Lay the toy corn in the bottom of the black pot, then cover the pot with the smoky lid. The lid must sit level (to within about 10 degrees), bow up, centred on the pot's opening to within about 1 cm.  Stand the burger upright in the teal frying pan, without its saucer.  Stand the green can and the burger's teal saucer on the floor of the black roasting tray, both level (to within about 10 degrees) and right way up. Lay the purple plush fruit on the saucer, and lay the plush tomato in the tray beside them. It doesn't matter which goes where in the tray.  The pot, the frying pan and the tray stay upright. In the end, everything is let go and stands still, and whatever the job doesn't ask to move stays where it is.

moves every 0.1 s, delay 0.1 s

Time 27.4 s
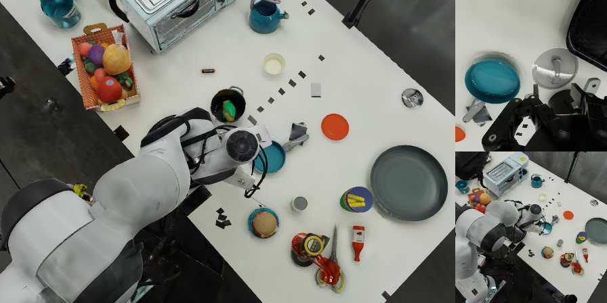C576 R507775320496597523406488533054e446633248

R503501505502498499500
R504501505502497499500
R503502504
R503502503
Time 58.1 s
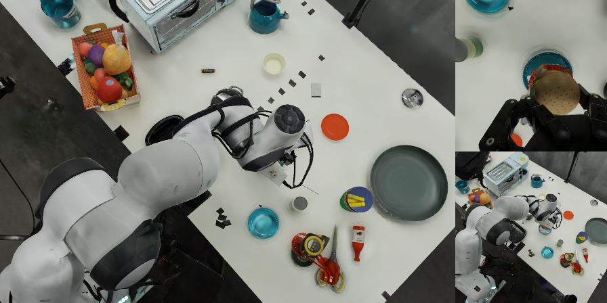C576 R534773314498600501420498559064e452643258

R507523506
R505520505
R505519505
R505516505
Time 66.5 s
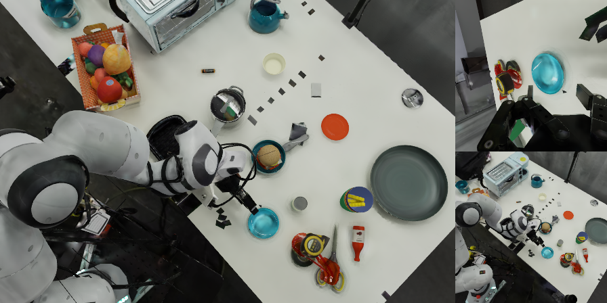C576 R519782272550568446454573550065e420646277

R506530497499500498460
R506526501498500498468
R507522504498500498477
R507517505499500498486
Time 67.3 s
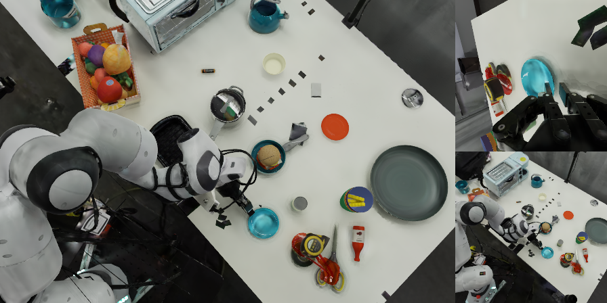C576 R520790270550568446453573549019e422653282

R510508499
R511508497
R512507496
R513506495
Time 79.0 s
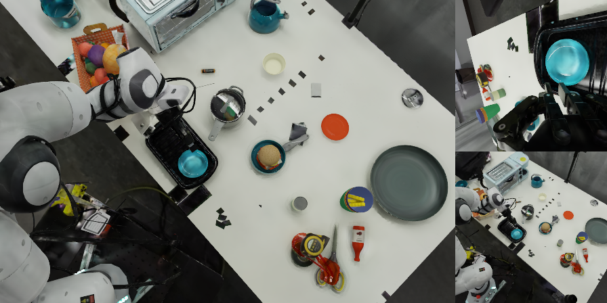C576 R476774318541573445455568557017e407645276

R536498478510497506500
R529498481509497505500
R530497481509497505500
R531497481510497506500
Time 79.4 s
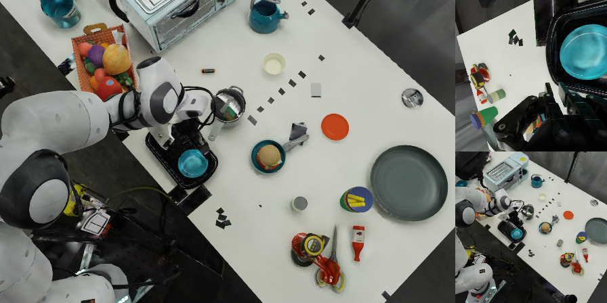C576 R487774313536579450452562562017e414641272

R535497479511497506500
R529497482509497505500
R529497481509497505500
R530497482510497506500
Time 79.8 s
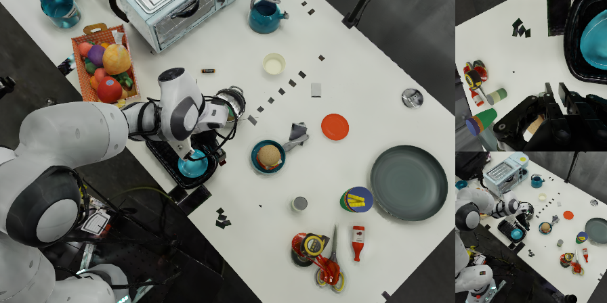C576 R499772307531585457448553567017e421637268

R533497481511497506500
R526498484510498505500
R526498484510499506500
R526498485511499507500
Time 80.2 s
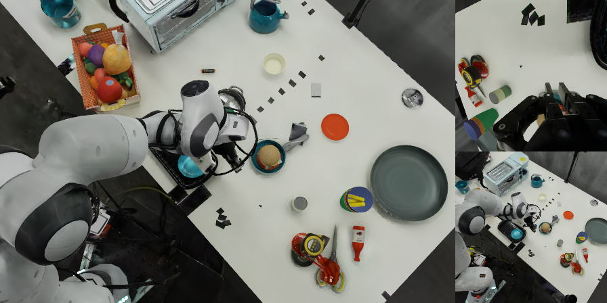C576 R510771302528588463445547570017e427636264

R530499484511499507500
R524500488510499506500
R527499488510498506500
R529498490511498506500
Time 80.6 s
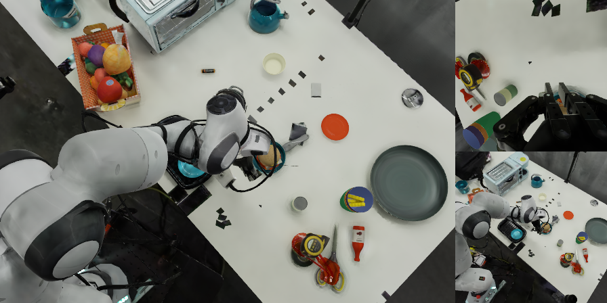C576 R519771295521593469443538573017e433635261

R535497489511499506500
R530497492509499504500
R532497491509499504500
R534498492510499504500
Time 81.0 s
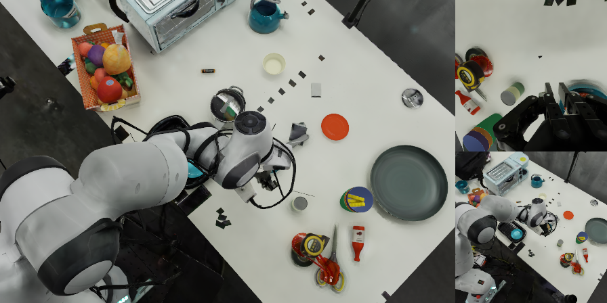C576 R530769289514596478441527576017e440635256

R538499490510499505500
R533500492508499503500
R536502490507499504500
R536504490507499505500
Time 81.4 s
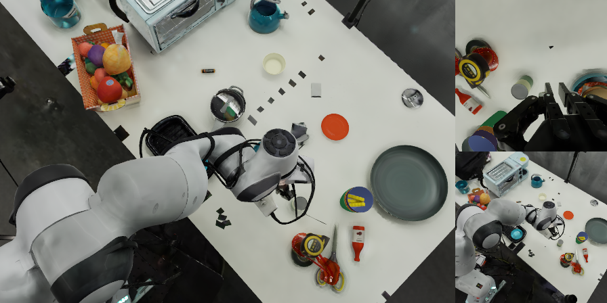C576 R539767286510599486440517578017e445635253

R537504490507499505500
R530505493505500504500
R526505494504500503500
R522506497504500503500
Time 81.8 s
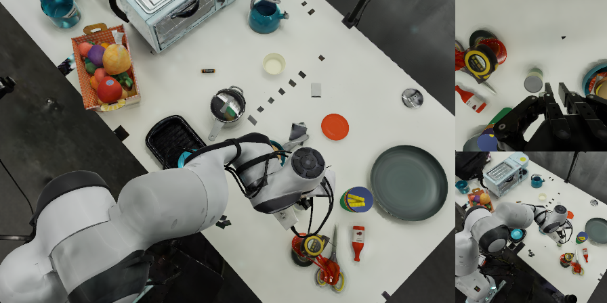C576 R549766281505600493439509579017e452637250

R520506498503499503500
R519506497503500503500
R517506497502500502500
R515506499502500502500
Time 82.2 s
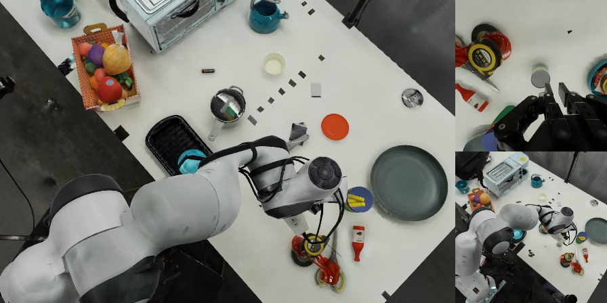C576 R554766279502600497439504579017e455639249

R513506499
R512506500502500502500
R512506499
R512506499
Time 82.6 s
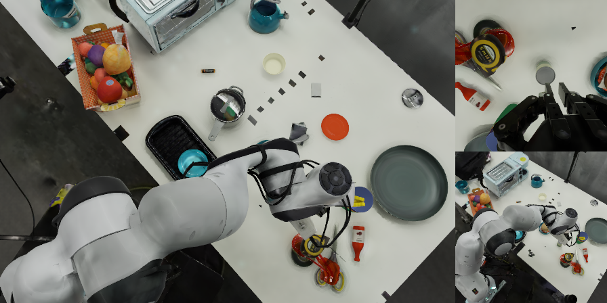C576 R557766278501600499439501579017e458641249

R509506499
R506506501
R504506502
R503506503
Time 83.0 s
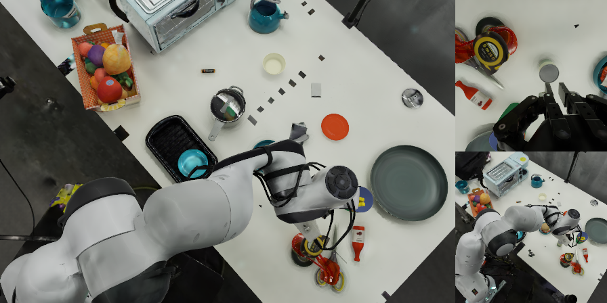C576 R559766277500600499439501579017e459642248

R502506502
R502506501
R502504500
R502502500
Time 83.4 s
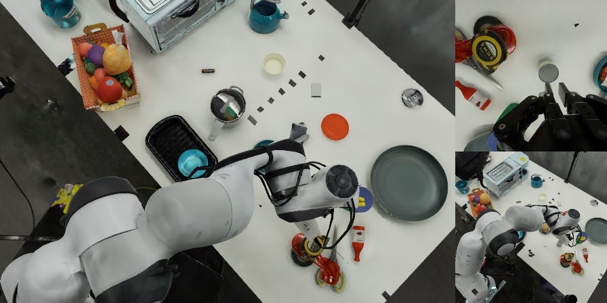C576 R559767278500600499439500579017e460643249

hold
hold
hold
hold
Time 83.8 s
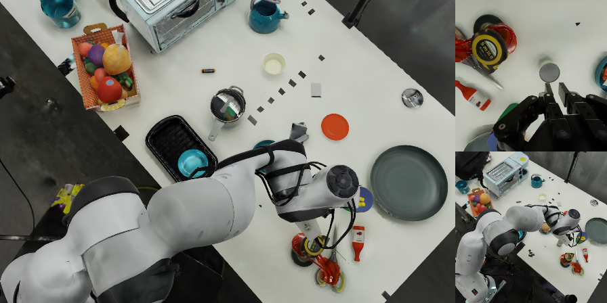C576 R560767278500600499439501579017e460643249

hold
R496511498501500500540
R493523495501500500540
R493533494501500500540
R494538493500500499539
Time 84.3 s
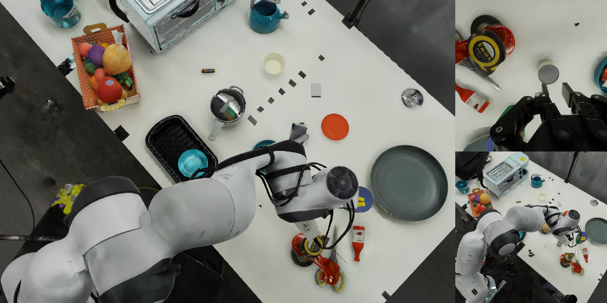C576 R559770278499600500439499579033e461644249

R495535494500500499531
R497529496500499498522
R499523498500499498514
R499517498500499498505
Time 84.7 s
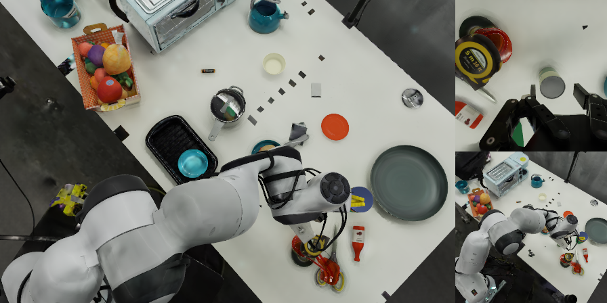C576 R558780277498600500439499579065e464648250

R500514499
R500510499
R501509499
R501510499
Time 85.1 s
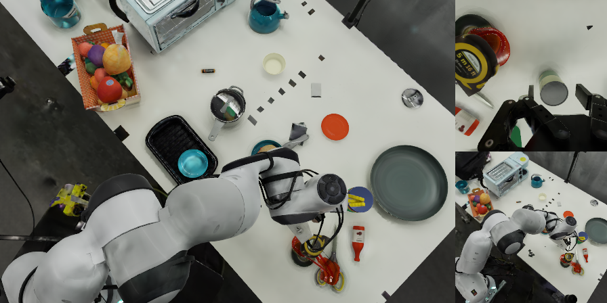C576 R557784276498600500439499579068e465650251

R502511499
R502510499
R502507499
R502504499
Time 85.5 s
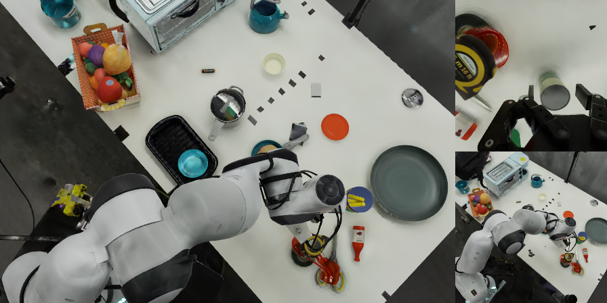C576 R557786276498600500439499579068e466651251

R503502500
R503501500
R503501500
R502502499
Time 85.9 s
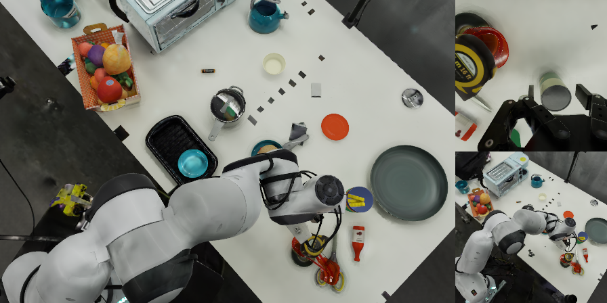C576 R557787276499600500439499579068e466651252

R500502499
R499501499
R498501499
R498500499
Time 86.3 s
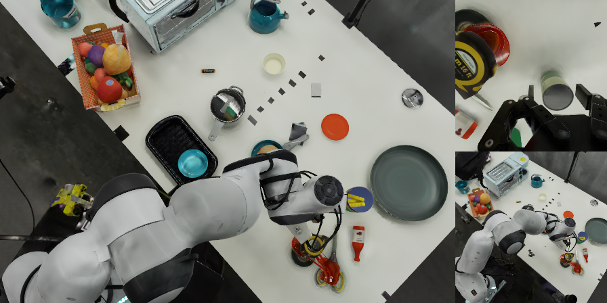C576 R558787276500600500438500579068e466652252

R498499499
R498499500
R498499500
R499499500
R499498500
R499498500
R499498500
R499498500
R499498500
R499498500
R499498500
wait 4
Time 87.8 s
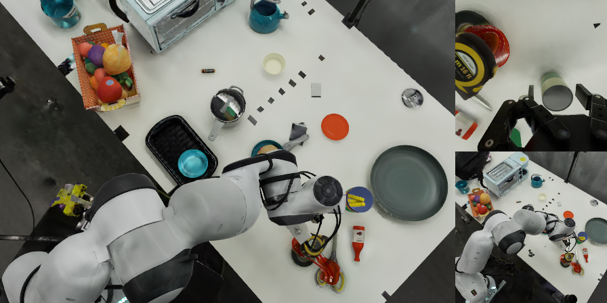C576 R558787276500600500438500579068e466651252

hold
hold
R500500500500500500460
R500500500500500500460
R500500500500500500460
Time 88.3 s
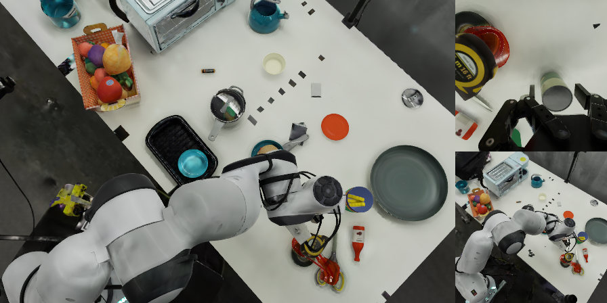C576 R557787276500600500439500579060e466651251

R500500500500500500460
R500500500500500500460
R500501500500500500460
R500501500500500500460
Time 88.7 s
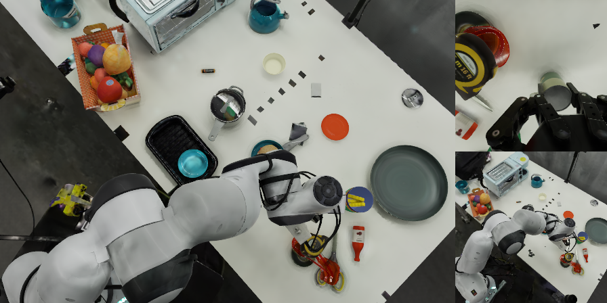C576 R557787276500600500439500579041e466651251

R500501500500500500460
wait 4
R497485501
R494470503
R482464507
R469462510
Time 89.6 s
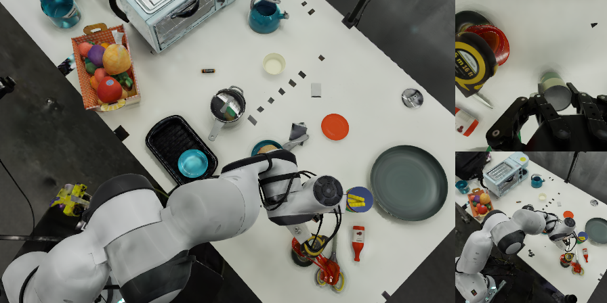C576 R558784277501600501438500579041e465649251

R458465511
R451472511497501502490
R449478510497502501490
R449482509497502501490
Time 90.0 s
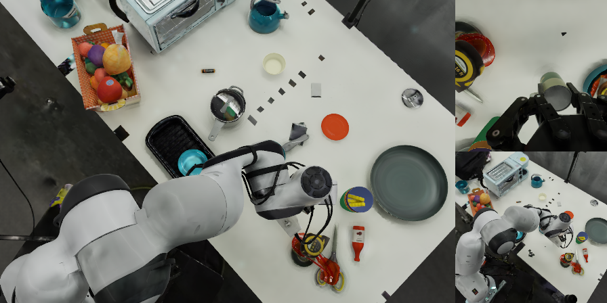C576 R548776283500600503438498578041e457641250

R464487503497502500490
R466488503497501499490
R466488504497501498490
R461488507497501498490
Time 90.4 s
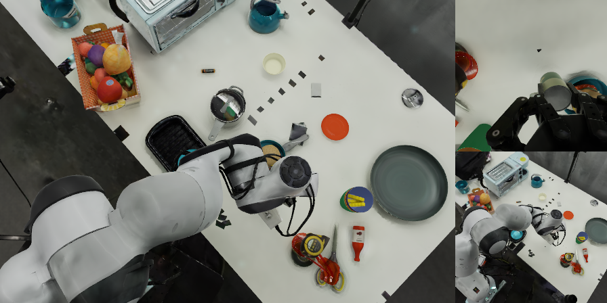C576 R535773287498600503438497578041e450635248

R470489505497502498490
R468488507498502498490
R467487507498502498490
R462487509498502498490
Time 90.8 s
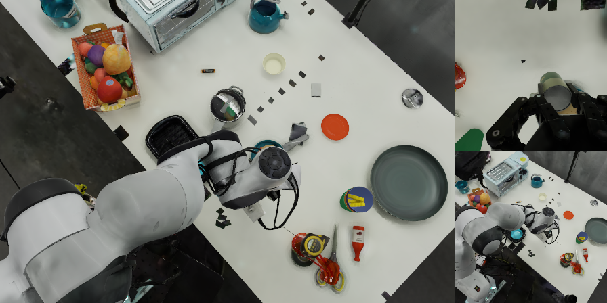C576 R524771291498600502438497578041e444631247

R471489506498501498490
R469488507
R468488508
R463487510498502498490
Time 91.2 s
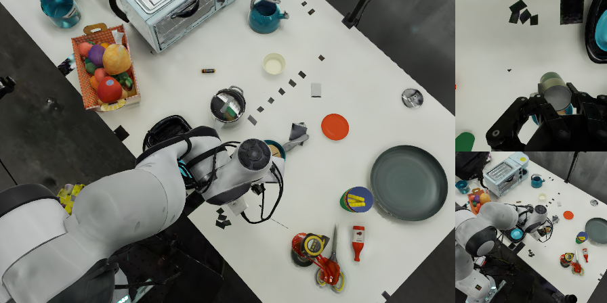C576 R512768295498600502438498578041e438628244

R471489508498502498490
R470489510
R468488511
R463488513
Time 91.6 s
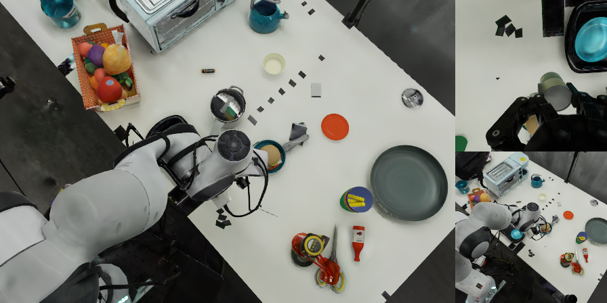C576 R503766299498600501438498578041e434625242

R472490510
R470489510
R469489510
R464488513
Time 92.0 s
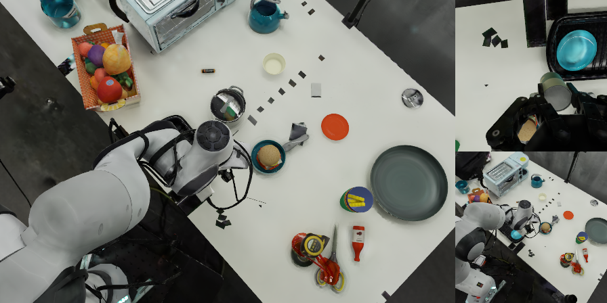C576 R491764303498600501438498578041e429623239

R472490510
R471489512
R469489512
R465488515
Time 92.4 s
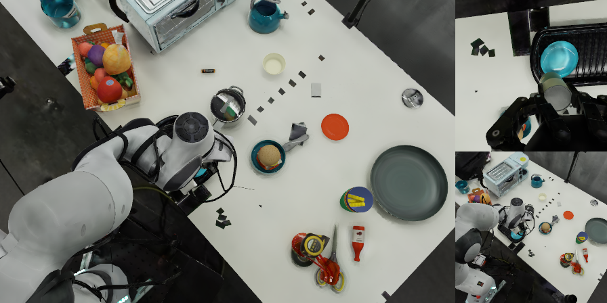C576 R481762307498600501438498578041e426622237

R473490511
R472491513
R471493515
R466494519
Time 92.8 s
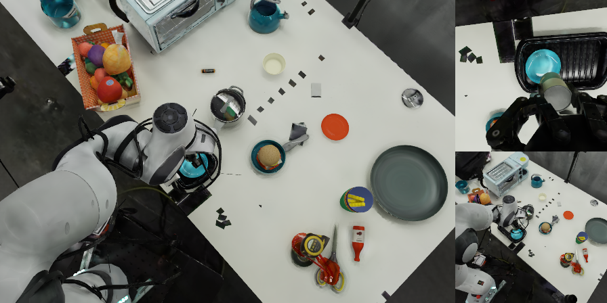C576 R470760313499600502438498578041e423621235

R474495515
R477507513
R479518511498502499490
R479527512498502499490
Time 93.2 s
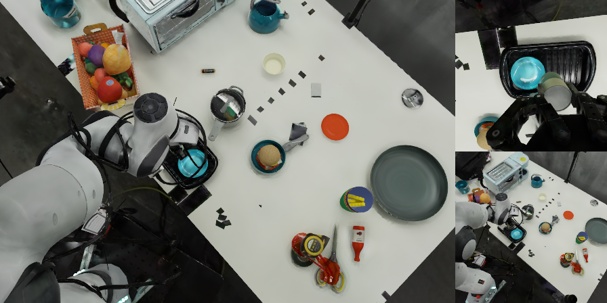C576 R460761318498600502438498578041e421621237

R484539511
R491546510
R497547508
R502536507
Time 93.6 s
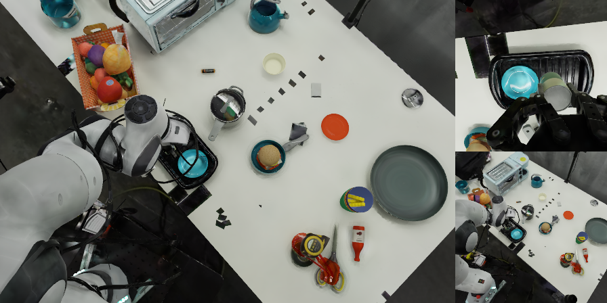C576 R455769319499600501437498578041e422622242

R502530505
R502524504
R501522504
R501520503
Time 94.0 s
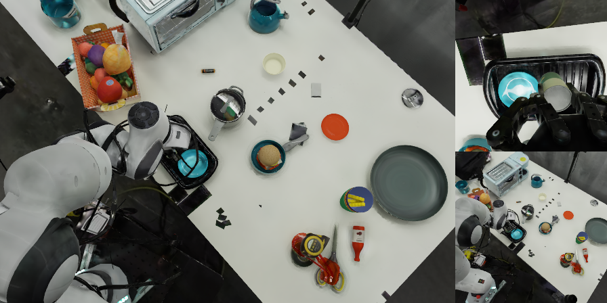C576 R455778318499600501437499578041e424626249

R501518503
R501516502
R501514502
R501514502
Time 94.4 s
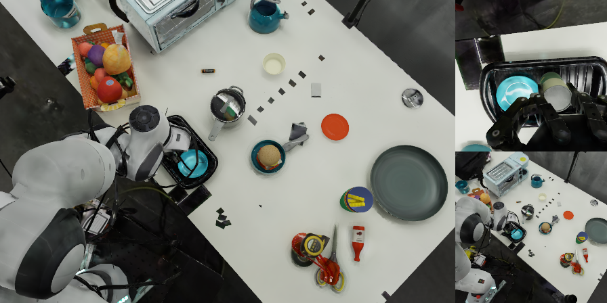C576 R455782317499600501438499578041e425627252

R501514502
R502513502
R502510502
R503508503
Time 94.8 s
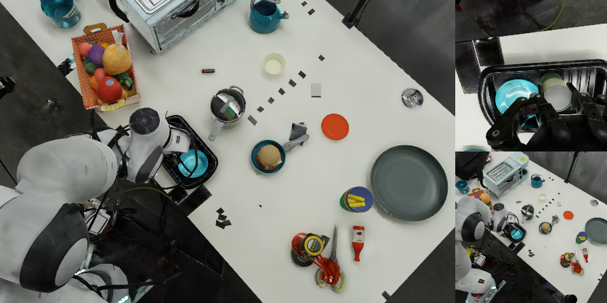C576 R454784317499600500438499578041e426628254

R503506503
R503505504
R503504504
R503504504
R503504504
R503504504
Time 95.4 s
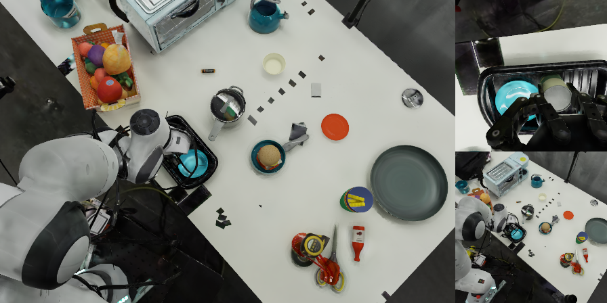C576 R454785317499600500438499579041e426629254

R502503504
R502501504
R501500503
hold
